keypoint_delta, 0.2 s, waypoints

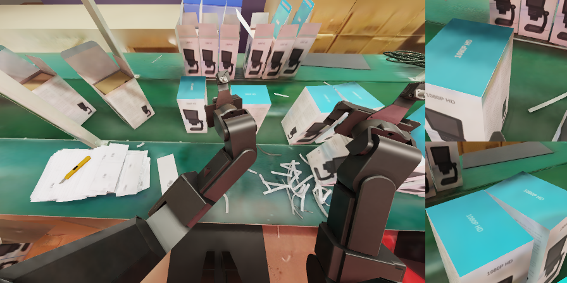R 390 273 248, 47 26 85, 88 -1 -48, 99. L 4 305 327, -29 34 90, 95 0 31, 0. Base. Camera 600, -1 86 50, 100 1 0

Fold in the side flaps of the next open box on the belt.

R500500500496500502504500498 L490494497507500500507500501 B500500500
